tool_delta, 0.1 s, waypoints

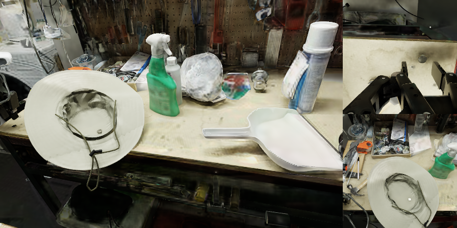R -585 380 611, 1 100 -1, -97 2 25, 40. Camera 430, -5 57 82, 100 9 0

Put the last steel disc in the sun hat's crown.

R501513515498499502499
